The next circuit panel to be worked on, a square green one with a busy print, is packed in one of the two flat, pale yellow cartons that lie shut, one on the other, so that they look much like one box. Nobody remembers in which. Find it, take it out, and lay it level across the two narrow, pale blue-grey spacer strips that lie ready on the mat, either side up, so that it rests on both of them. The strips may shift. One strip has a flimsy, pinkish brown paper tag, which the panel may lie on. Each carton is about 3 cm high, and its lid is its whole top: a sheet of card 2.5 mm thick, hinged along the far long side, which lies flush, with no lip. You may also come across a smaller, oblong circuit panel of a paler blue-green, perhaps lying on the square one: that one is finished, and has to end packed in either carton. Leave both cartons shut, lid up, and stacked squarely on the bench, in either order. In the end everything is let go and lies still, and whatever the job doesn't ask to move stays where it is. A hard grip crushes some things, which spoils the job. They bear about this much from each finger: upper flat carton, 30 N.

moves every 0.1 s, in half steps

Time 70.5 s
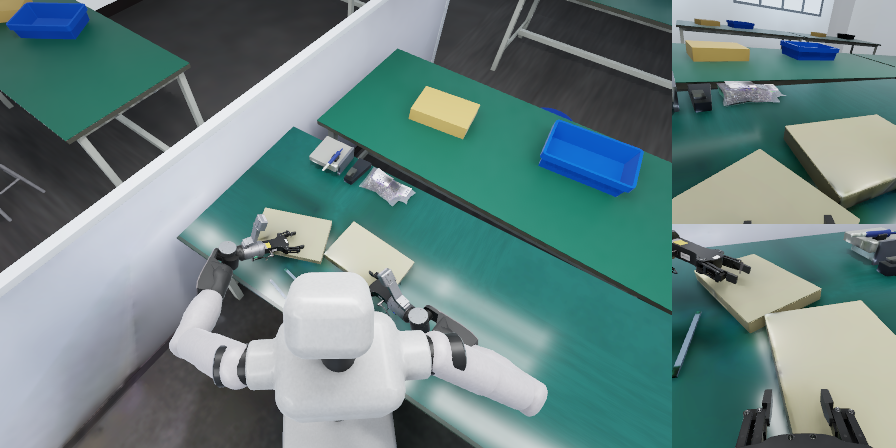C558 R531794380443539572579502561046e620736279 L470793418585533541547486413069e405746314

R520504480504508502500 L535502486504512498500
R518500478506508503500 L533500486504512498500
R518502478504506504500 L531500486506512497500
R520504480504506504500 L531502488506512497500
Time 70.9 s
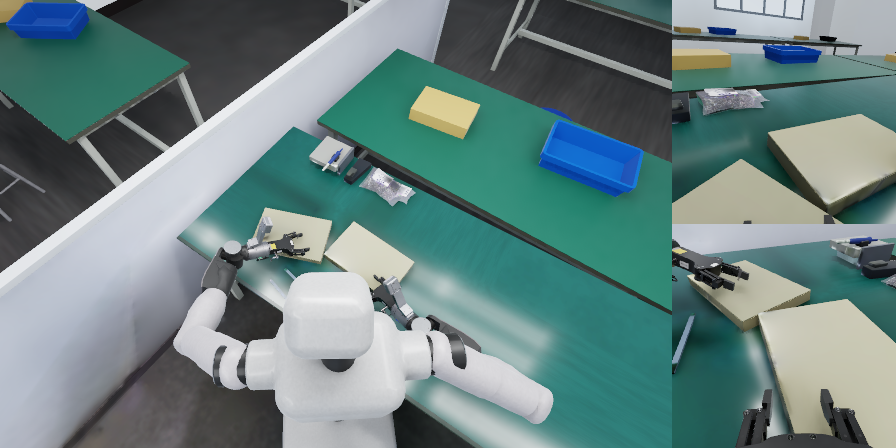C558 R535794377446535577582501557046e621733275 L476793415589530535540489409069e407747315

R515504486502506502500 L523502491502508500500
R514506484502506502500 L523500491502506500500
R516500484506506503500 L529500489504510498500
R520504482504508504500 L535500486506512497500
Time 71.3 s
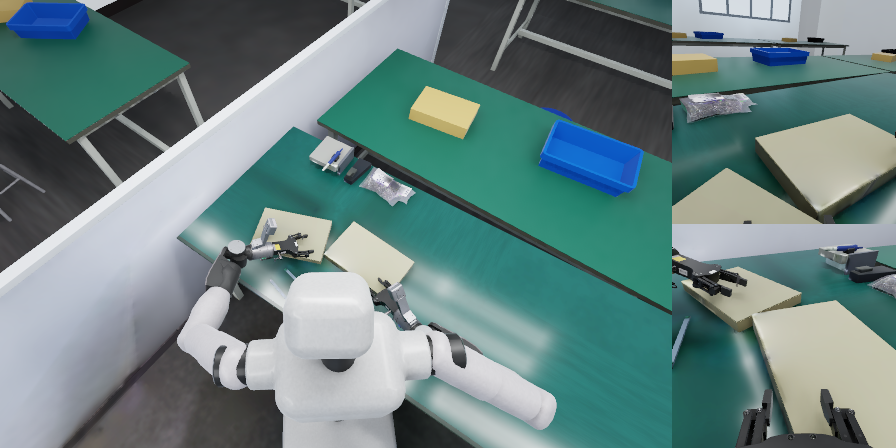C558 R538794374449531581585501553046e621731272 L480793414591528531534491406069e409748317

R520504480504508504500 L533502486506510497500
R520502480504508504500 L533500486506512497500
R522504479504508502500 L533502486504512498500
R513504486e492498479 L521500492502508498500
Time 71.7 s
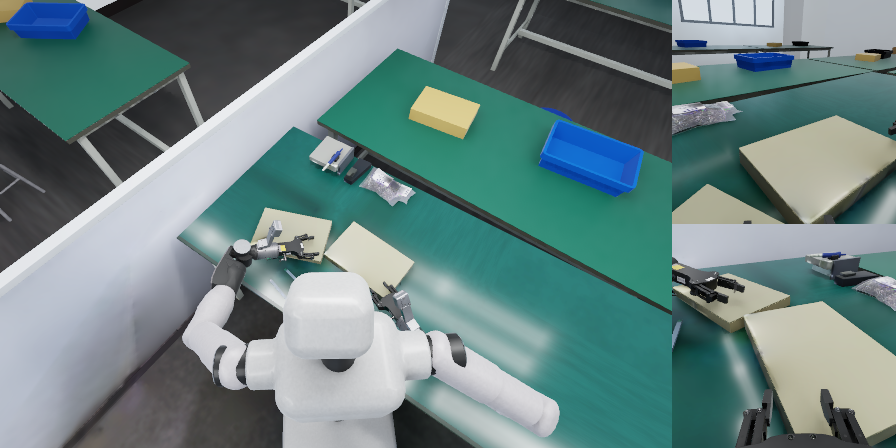C558 R542794371453527584587500548046e620730269 L486793412593526525527494404069e412749319

R511506487502504502500e490502479 L521502490502508498500
R515504488504506504500 L525504489504508498500
R517508486502506502500 L527504489504508498500
R515506486502504502500 L523504489504508500500e506494515
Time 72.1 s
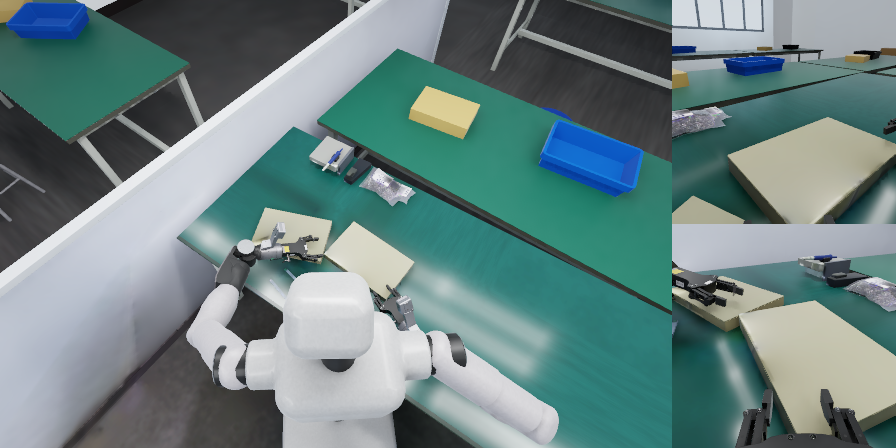C558 R545794368456524587589500545046e619730265 L490794410595524521523497403069e414749321

R513504488504504502500 L521502492504508500500e504492516
R511506491 L519504492502508500500
R509504491502504502500 L517502492502508498500
R509502491 L517502492502506498500
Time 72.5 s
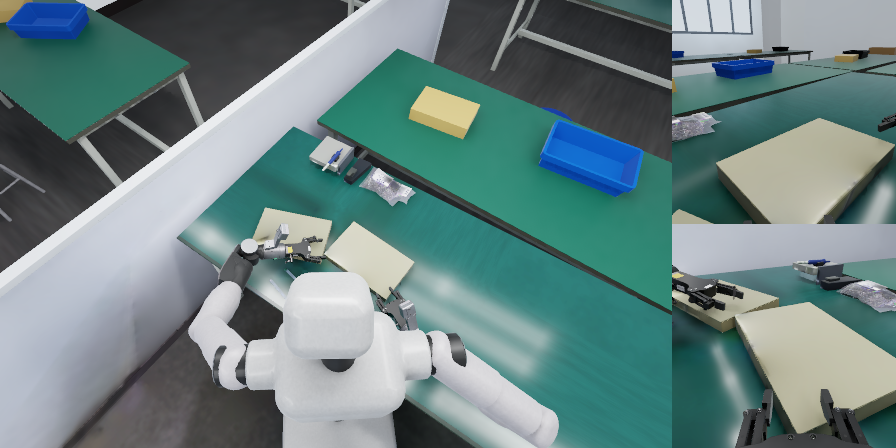C558 R547795367458521588590500543046e618730264 L493794409596523517518499402069e415749323

R507504493500504502500 L513502494
R506506495 L511504493
R503506494 L511506495
R503508494 L513510492e499494508
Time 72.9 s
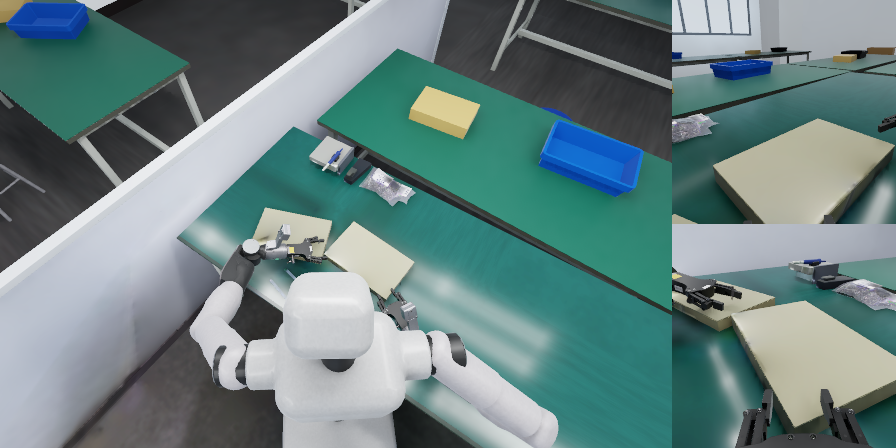C558 R549796366459520589591500542046e617730263 L495794408596522517518499402069e416749323

R501508494 L511510493e499494508
R501508494 L505510493
R499506494 L504506498
R500504496 L506506497
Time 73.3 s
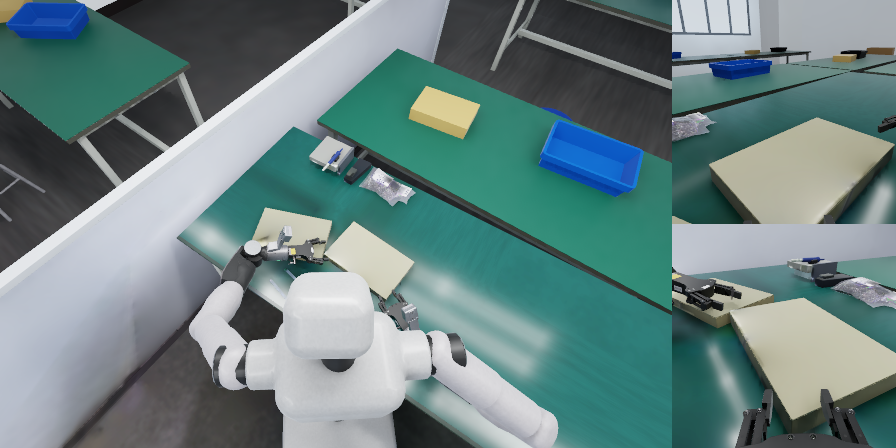C558 R549797365459521589591500541046e617730263 L495796408596523517517499402069e416748324

R500504496 L507506495
R500504496 L507506495
R499506494 L507508495
R499506494 L507508495
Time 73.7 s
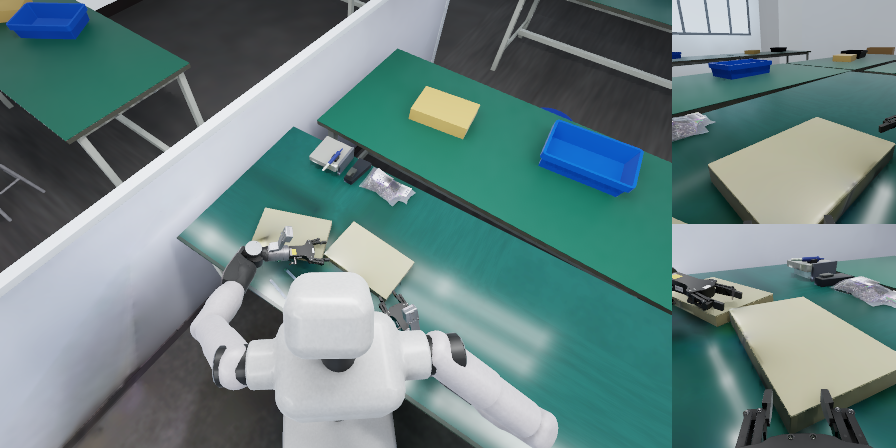C558 R550798365459521589591500541046e617730262 L496796408596523517517499402069e416749324

R499506494 L507508495
R500504496 L507508493e499494506
R500504496 L509508493e499494508
R499504494 L506508495
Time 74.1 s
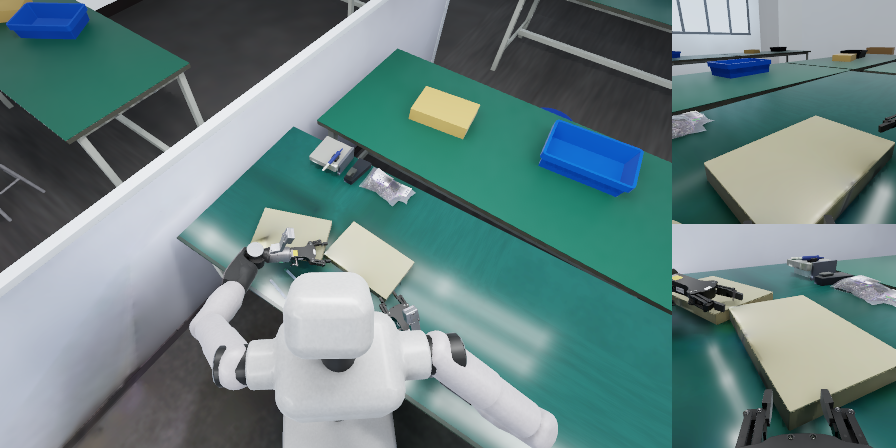C558 R550798365459521589591500542046e617730262 L497798407596523517517499402069e416748325

R499506494 L506504497
R498504496 L504502498
R496502496 L504502498
R496500498 L504502498
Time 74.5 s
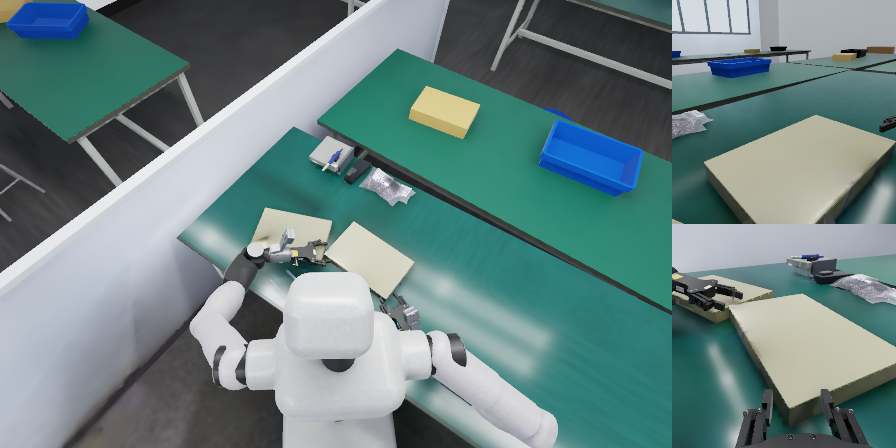C558 R551799364459521589591500541046e617730262 L497798407596523517517499402069e416748325

R496500498 L504500498
R496500498 L504500498
L504500498
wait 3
R500510502 L504512498
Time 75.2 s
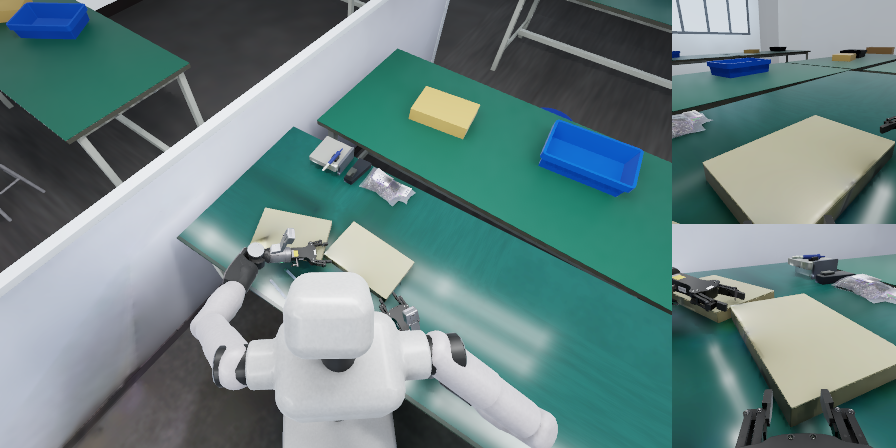C558 R550799364459521589591500542046e617731262 L498798407596523517517499401069e417748325

R503520506 L508524497
R505520507 L507526495
R499512508 L505518493
R495506507 L505510493
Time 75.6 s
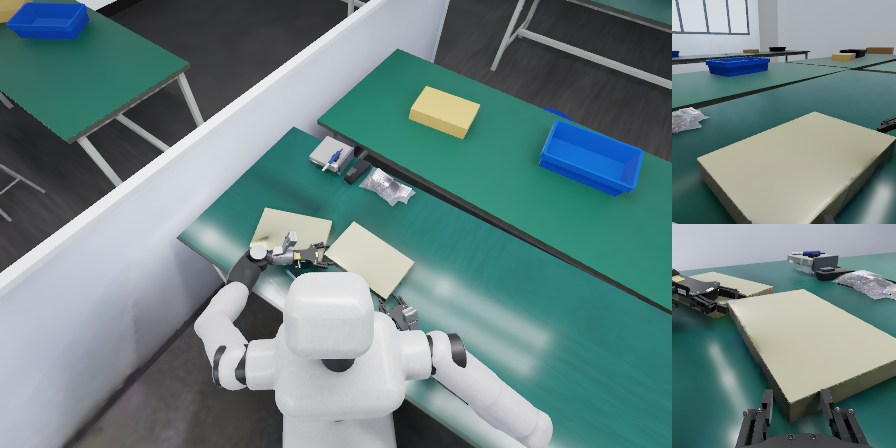C558 R550802365459521589591501542046e615733263 L499802406596522516517499401069e419749326

R493504507 L507508493
R491502507 L509506491
R494496505502498500500 L507502489500502500500
R496492502504498502500 L505498489500504496500
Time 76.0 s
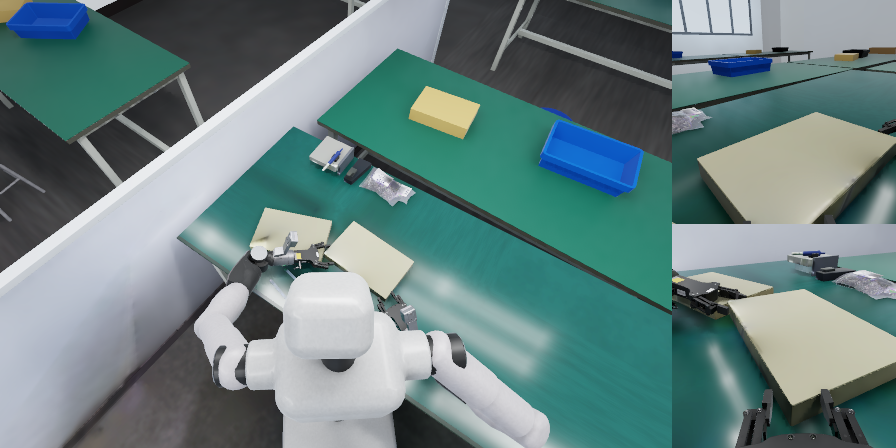C558 R549802366459520589591501542046e614735263 L500802406596522517518499402070e419750325

R496484500508498503500 L505488489501504492500
R496476502510500503500 L507482491503502490500
R496470502511500505500 L509476491503502488500
R498466504513500507500 L509472491502504486500
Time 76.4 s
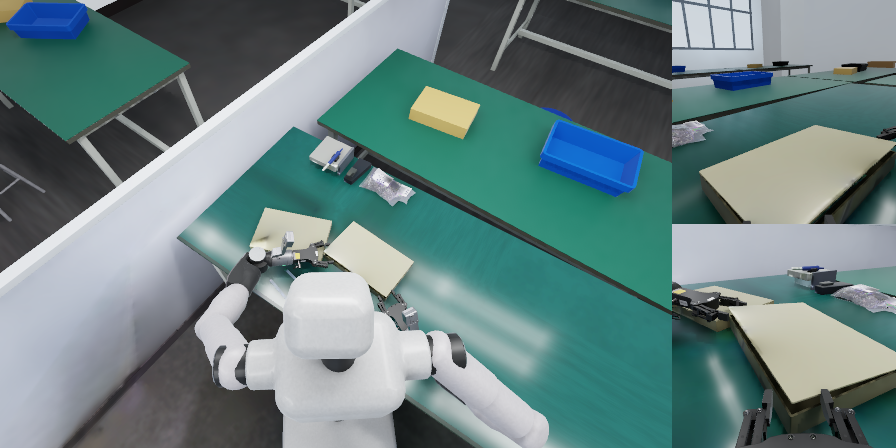C558 R549798366459513590591501542046e614735262 L500797406597514518518499402070e419750325

R498474504510498503500 L509480493501504488500e505496507
R500476504508498501500 L511484493501504492500
R500470504508498503500 L511480493503504494500
R500468504508500503500e497498490 L511476493501504492500
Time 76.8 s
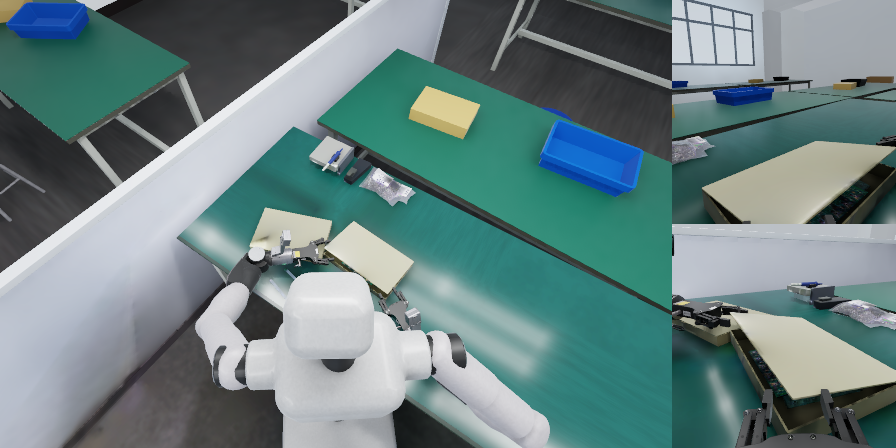C558 R550794367458508590591500542046e614734262 L500793407598508518518499402071e420750326

R501468506501500506500e505486493 L511476495496504498500
R501468506493498509500 L511474495491504507500
R499464506491498509500 L512470497489504509500
R498468504491498509500 L511474495491504509500
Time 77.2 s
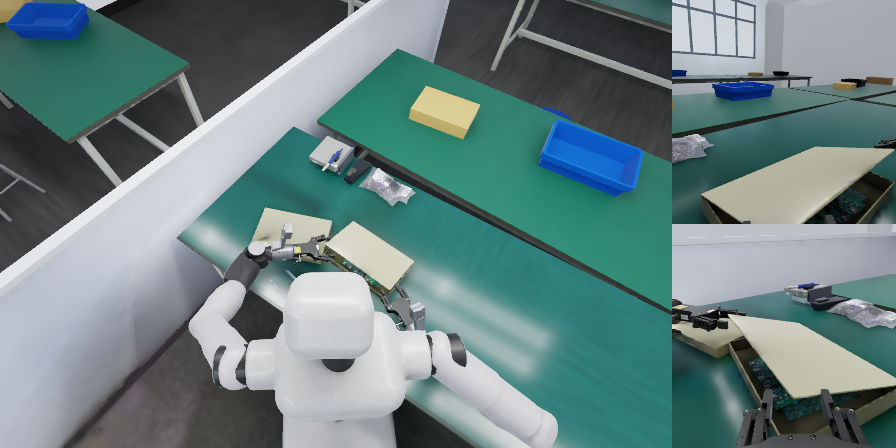C558 R551788368459510591591508541046e617730263 L501788408598512518519493402071e416747325

R496480502496496504500 L509486493496504504500
R494490501 L507496491
R494494499 L507500489
R494494499 L507500489
R494494499 L507500489
R496494500 L507500489
R496494500 L507500491
R496496500 L507500491
R496496500 L507500491
R496496500 L507502491
R496496500 L507502491
R496496500 L507500491
R496496500 L507500491
R496496500 L507502491
R496496500 L507502491
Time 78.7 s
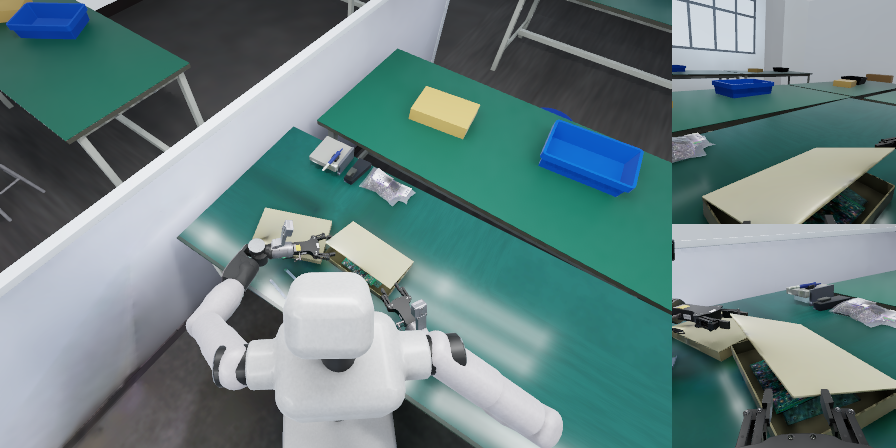C558 R551787368457510590590510542046e619728264 L501786408598513517518492402071e413746324

R498492500498500502500 L511500493503490506500
R500490500 L515498494505476511500
R502490502496500502500 L515498488506470513500
R502490502 L515498488504470514500
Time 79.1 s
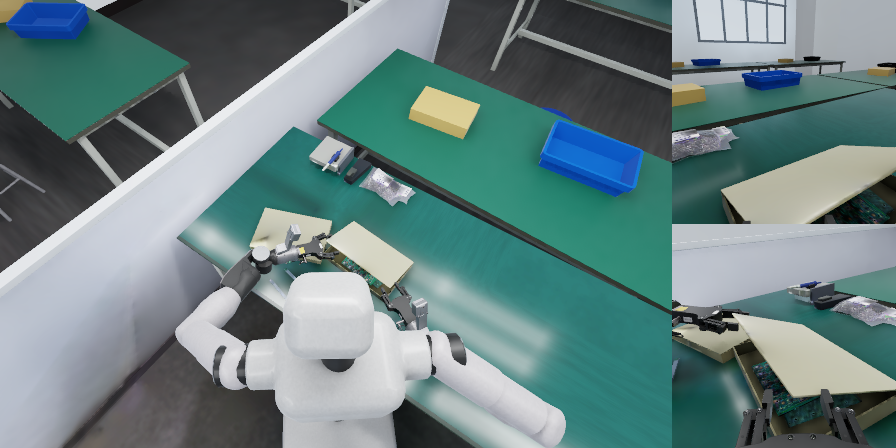C558 R551785368457512590590512542046e620726264 L503786409591520536537498407071e408746318

R500490502496500502500 L515498490504472514500
R502490504496500504500 L515496492506472513500
R502490504 L515496492506470513500
R502490504498500502500 L515498494506470513500
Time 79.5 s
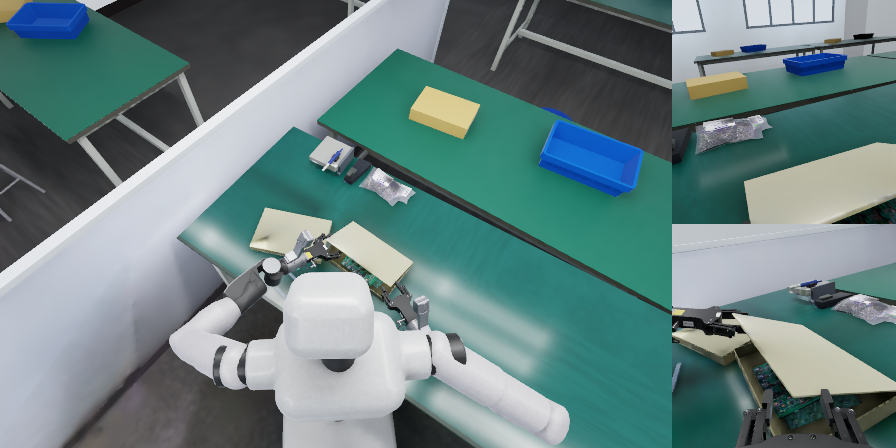C558 R551784369457513589590515542046e622724265 L505785410577528557558507419071e405747312

R508490499496500504500 L510494497501482512500
R514492496496500504500 L506490499495492509500
R510494501503498488500 L505484506493496509500
R509498505511496473500 L503478512491498509500
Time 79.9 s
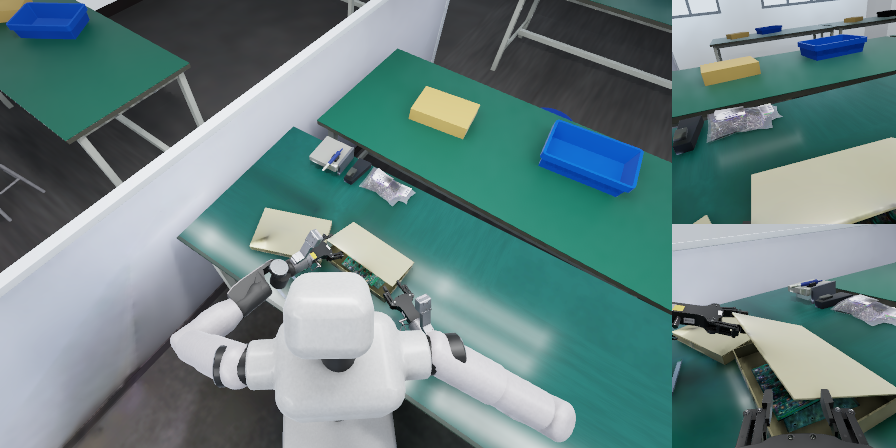C558 R552782369456514589590510543046e623721267 L506784410571536561562509422070e405747312

R509498509513496470500 L504474514491500507500
R509500511513496470500 L506472513493500507500
R509502511513496470500 L505476511494500505500
R509502509513496470500e495502489 L505478509498500502500
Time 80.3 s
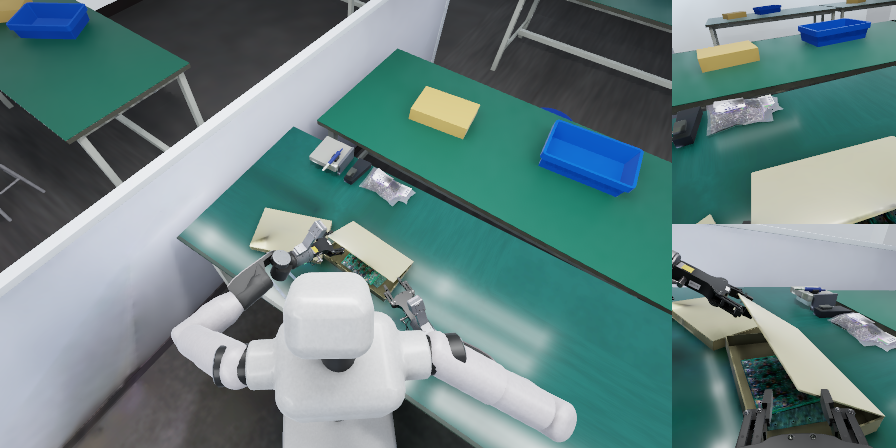C558 R553782371455515588587486547046e623721267 L506782412568544558562507422070e405745315

R509502509512496468500e495500489 L505484506
R511500509512496468500 L506486503
R509498509513496470500 L504490502
R509498511513496470500 L504492500
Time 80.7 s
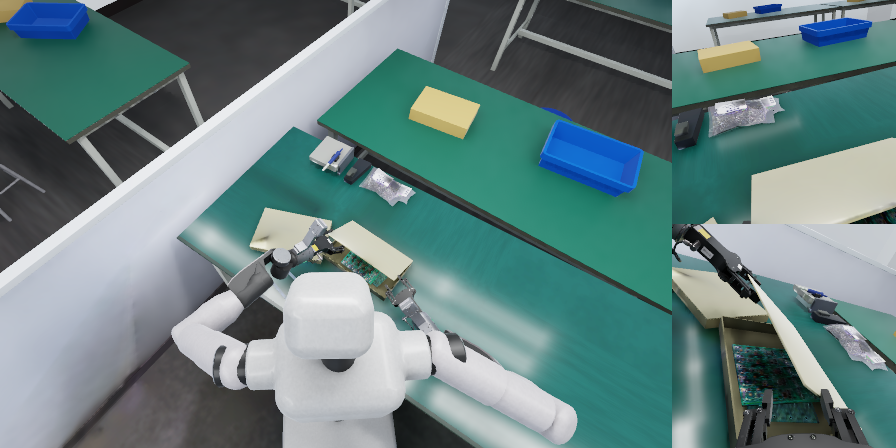C558 R554782372455517587579462548046e623720266 L507780413568544559562508422070e405745316

R507494511513496472500 L504494500
R508492513513496474500 L506494497
R504484518509498489500 L504496498
R500476520e498504498 L504496498
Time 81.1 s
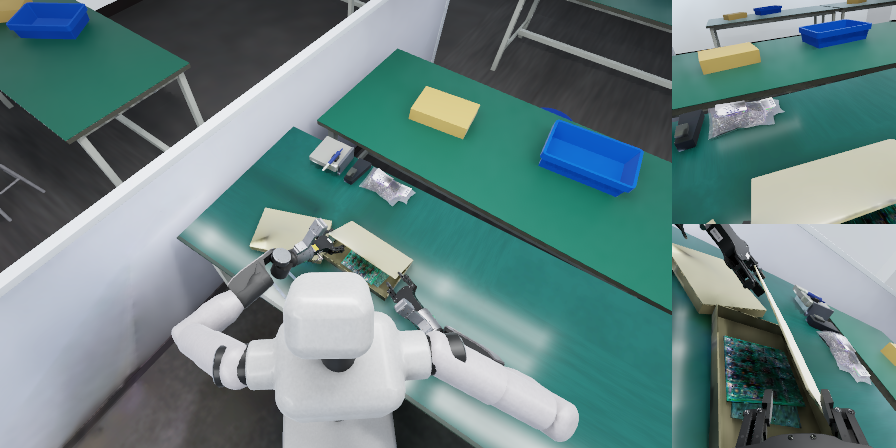C558 R554780374454517587572449548046e624720267 L507780413569543558562507422070e405745316

R499474522502502504500e498506498
R508478521503504506500 L496502502
R514480520503502506500 L496502502
R516480520501500506500 L496502502
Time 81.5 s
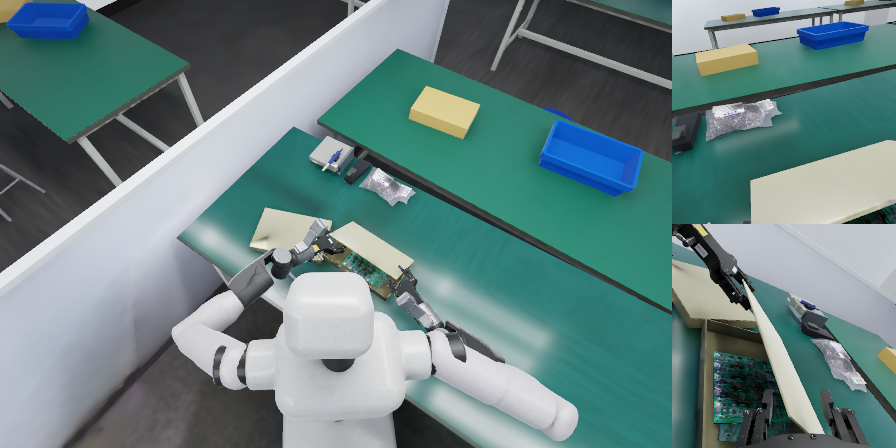C558 R555775378454514588574452546046e624720267 L508779412569543558562507422070e406745316

R518480520501502506500 L496502502
R518482518 L496502502
R516482518502502504500
R516480518503502506500
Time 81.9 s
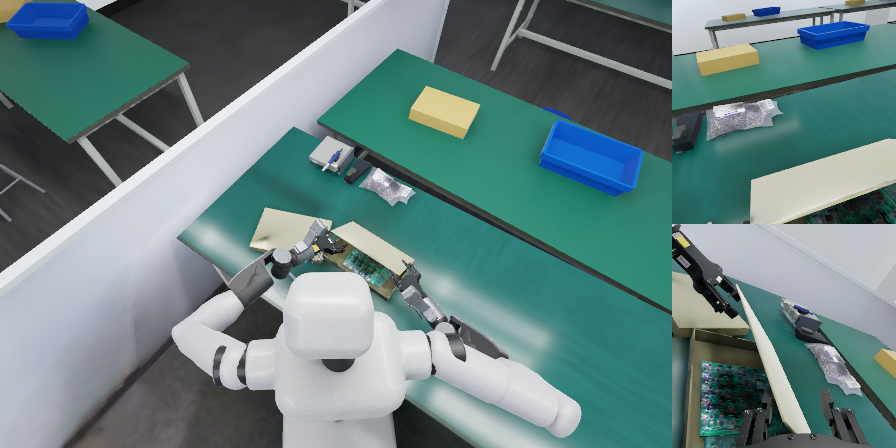C558 R557771382454512588576454546046e625718269 L508779412569543558562507422070e406745316

R514486517
R518490518498502504500
R520492520495500507500
R523492524495500507500
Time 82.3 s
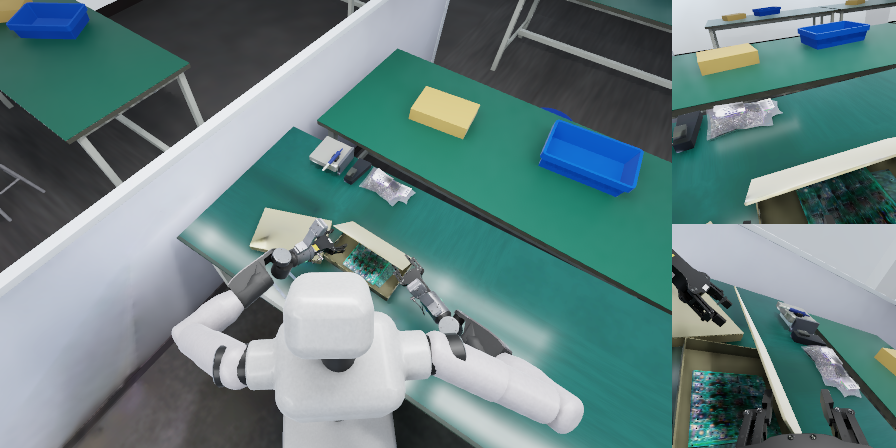C558 R560769385453511588578459547046e626717270 L507779413569543558562507422070e406745316

R523492524494500505500e505494506 L498502500
R525492523494502505500e502496504
R527490523496502504500
R525492521494500505500
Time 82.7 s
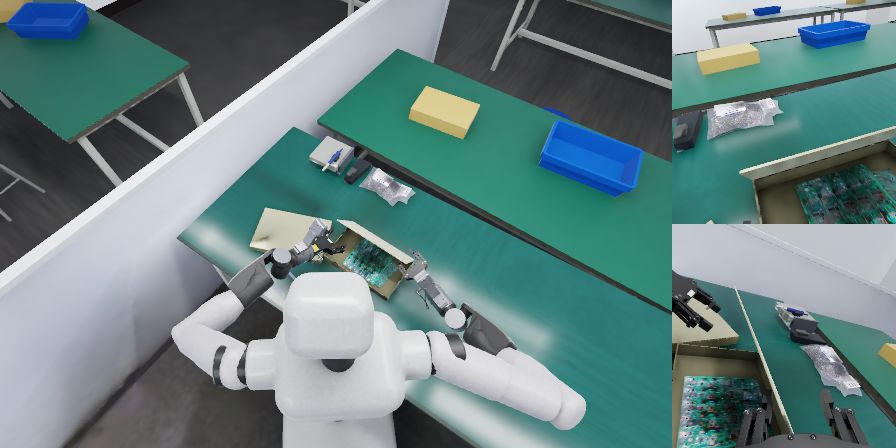C558 R563767389452512587579463549046e627716272 L507780413569543558562507422070e405745316

R520494518
R520500518496502504500 L500502498
R523504522493502507500 L500504496
R525502525491502507500 L498504496
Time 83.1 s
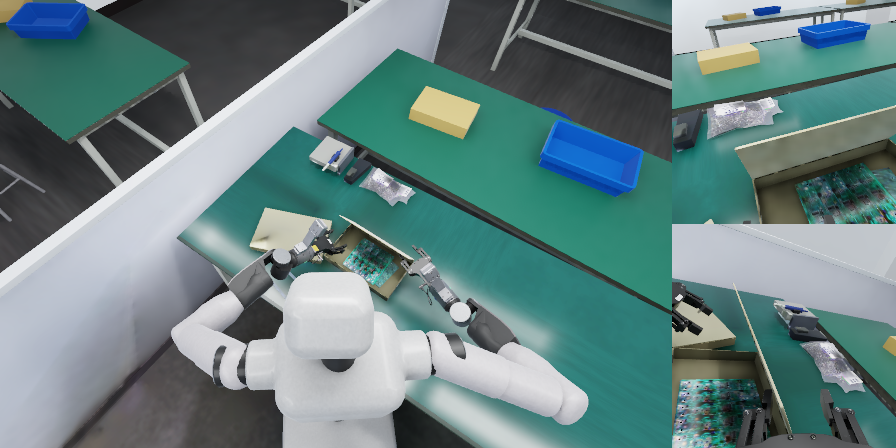C558 R566766393451514586581470551046e628715275 L507780412568543559562507422070e405745316

R525500527493500507500
R525500527493500507500 L500502498
R525500525493502505500
R523506524491502505500 L500502496
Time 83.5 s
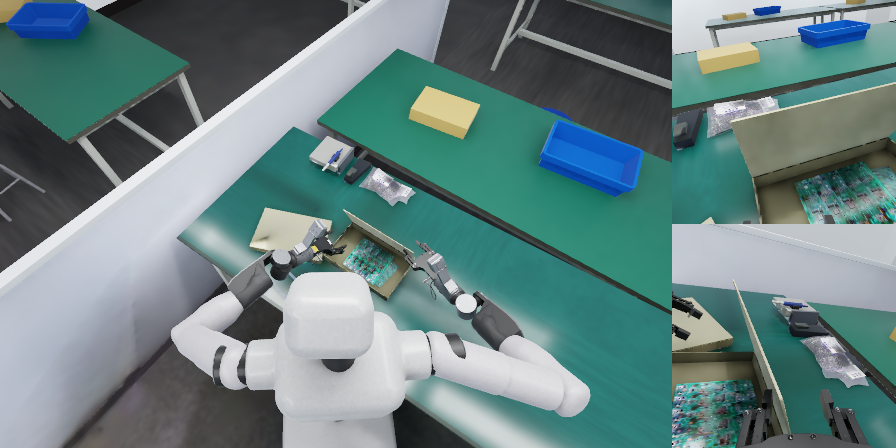C558 R569766397450517585582477553046e629713278 L507781412568543559562507422070e405745315

R523512524491500507500 L498502496
R525514525491500507500 L500502496
R525516523489500505500 L500502496
R523516524489500505500 L500502496
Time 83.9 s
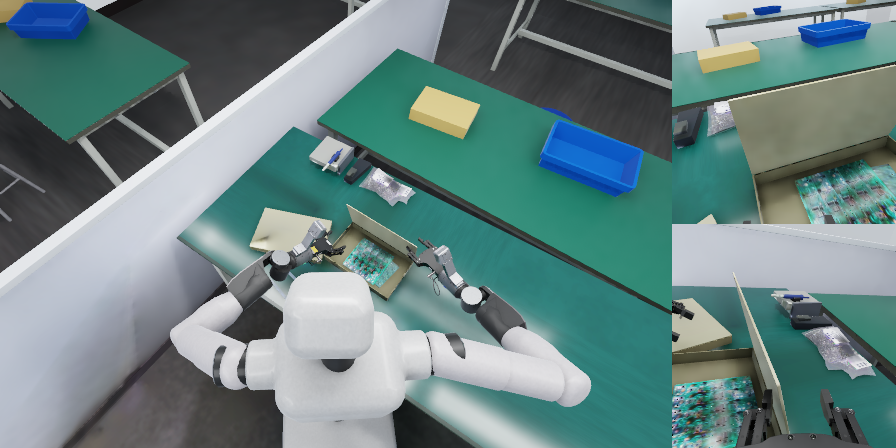C558 R572769401448520583582486555046e631712283 L506781412568543559562507422070e405745315

R516512516492502503500 L502502496
R516512516492500503500 L502502496
R520514520489500507500 L502502496
R525516523489502507500e503500522 L500502496
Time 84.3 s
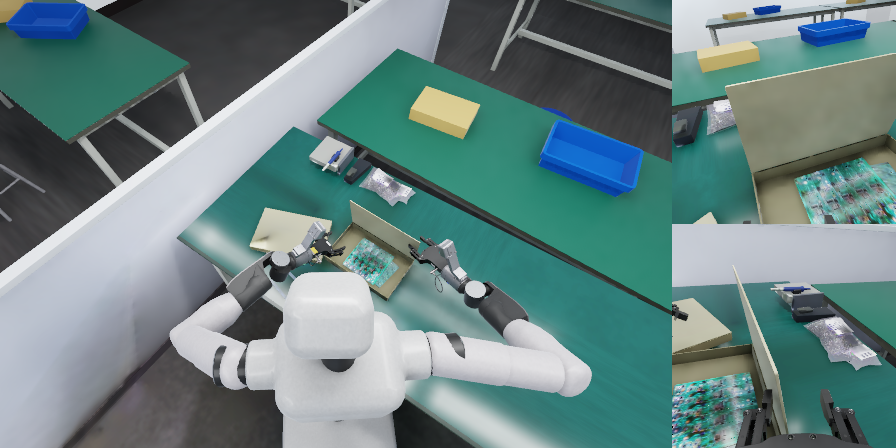C558 R575771404446524581582494557046e632710287 L506782411568543559562507422070e405745314

R523516524489500505500e501504522 L500502496
R523514526489500507500 L500502496
R518506520494502503500
R518508518494504503500 L500500496
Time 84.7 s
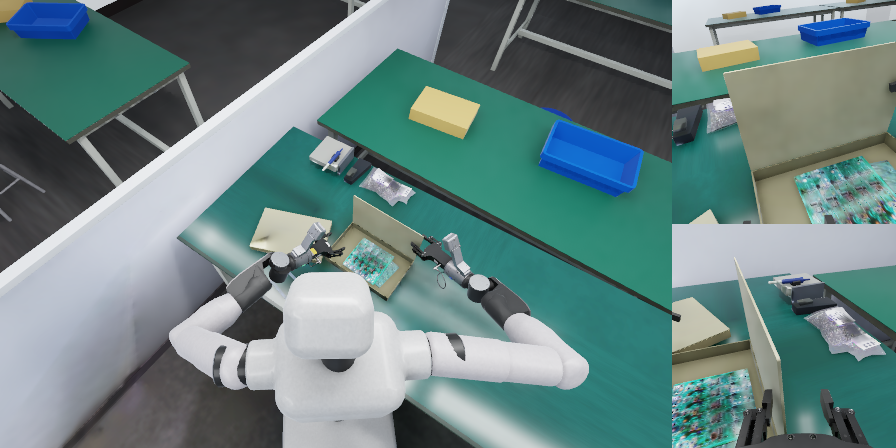C558 R578774408444527578582503557046e632711291 L505783411568544559562507422070e404745314

R520516518489504505500 L500500496
R523518524487504508500 L500502496
R523514526487504508500 L500502496
R519510522491504505500 L500502496
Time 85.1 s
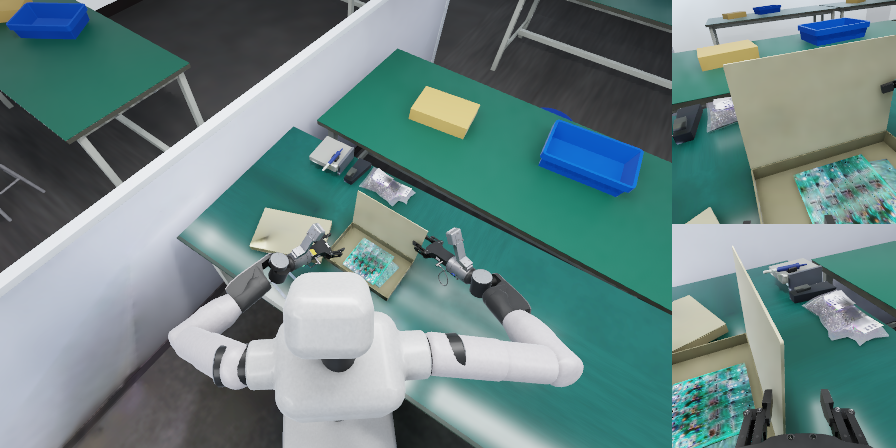C558 R580778410443532576582512556046e631714293 L505783410568543559562507422070e404745313

R519510522491504505500 L500502496
R518516520487504508500 L500502496
R521516524487504508500 L500504496
R521516524487504508500 L499504494
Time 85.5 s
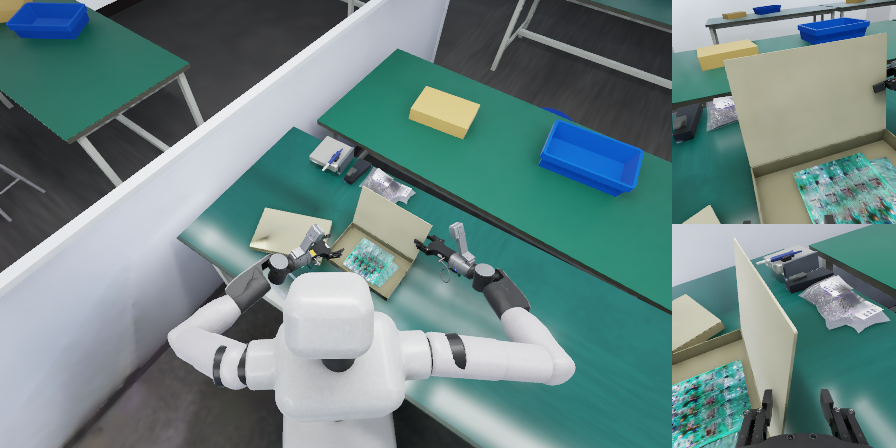C558 R583781414442537573582521554046e630719294 L505784410568543559562507422070e404745313

R518510520491504505500 L500502496
R516510520491506505500 L500502496
R516518518487506508500 L500502496
R516520520487506508500 L500502496
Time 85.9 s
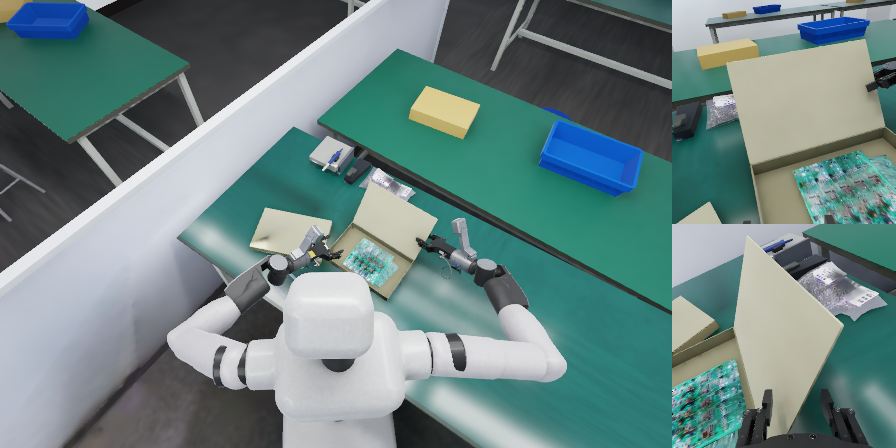C558 R585785417442541570581530550046e628724297 L504785409568543559562507422070e403745312

R519520522487506508500 L500502496
R514512519491504505500 L502502496e503508492
R514514517491506505500 L502502496e503508492
R514520517489506505500 L502500496
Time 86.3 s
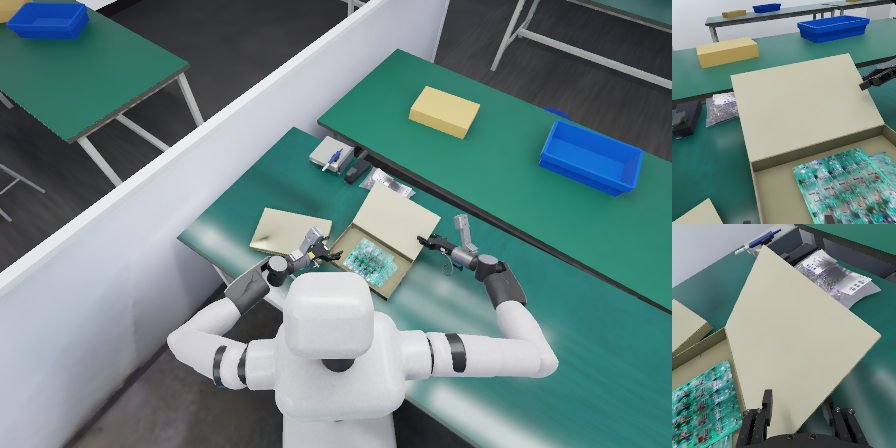C558 R587788420442545568581538545046e626728300 L504786409568544559562507422070e403746311

R514524519487508508500 L500500496
R516522520487508508500 L500500496
R512516517491506505500
R519508504
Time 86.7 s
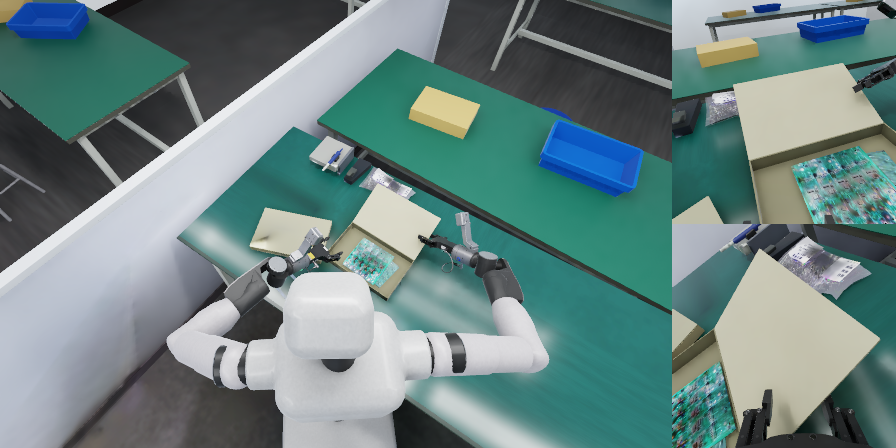C558 R589792422442547566581544539046e624731303 L503786408568544559562507422070e403746311

R523504489
R530504482
R530504482
R525504487
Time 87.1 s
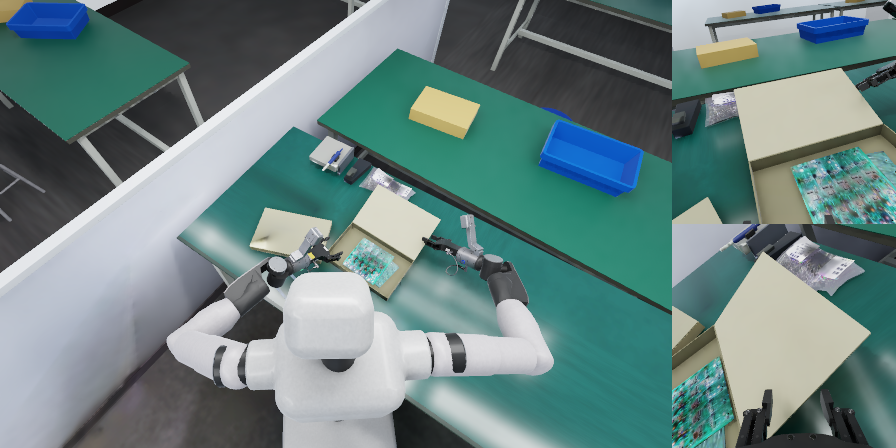C558 R593792419442547566581544539046e626729301 L503786408568543558562507422070e403746311

R515498492
R505490493
R502484496
R502488496
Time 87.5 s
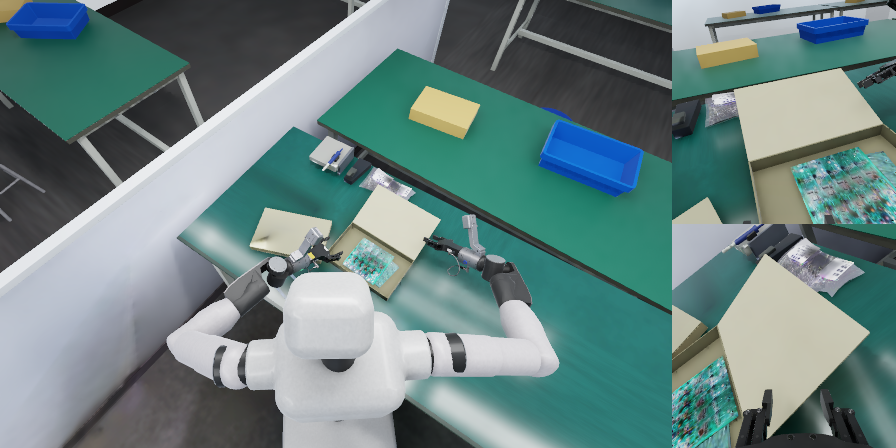C558 R593789418442547566581545539046e627726300 L504786408569543558562507422070e403746311

R504490496e503496492
R504492496
R504492498
R504494496
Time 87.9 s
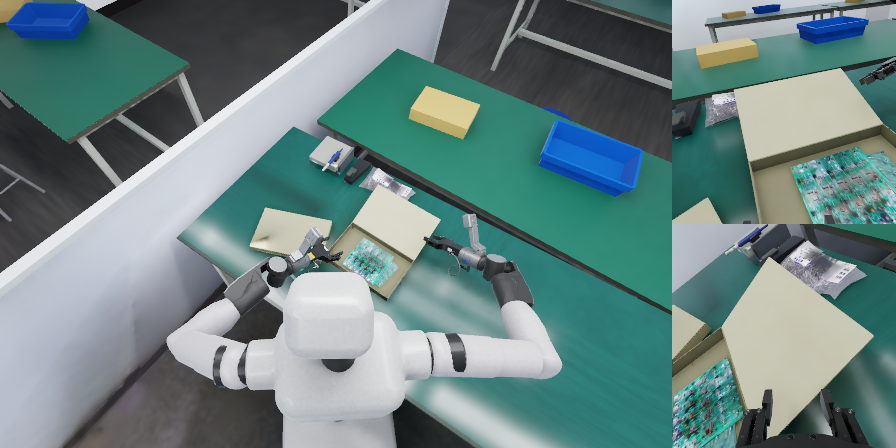C558 R593787417442547566581545539046e627725299 L504786408569543558562507422070e403746311

R504494498
R504496498
R504494500
R504496500
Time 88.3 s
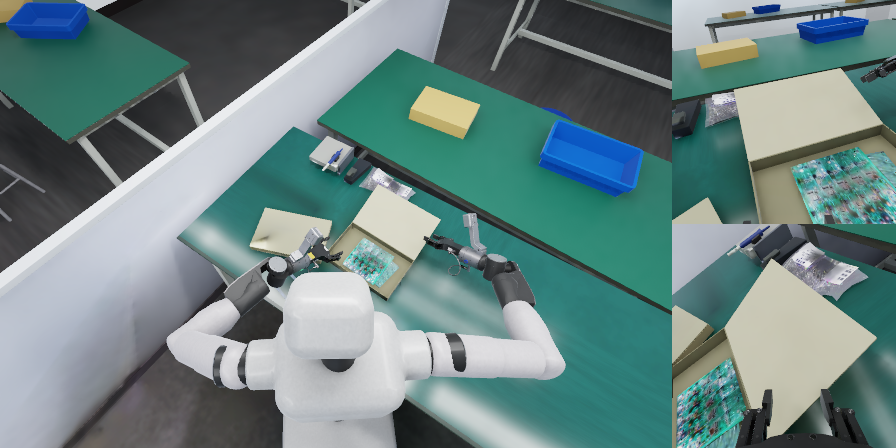C558 R592785417442547566581544539046e628723298 L504786408569543558562507422070e403746311

R504496500
R504498500
R506496499
R506496499
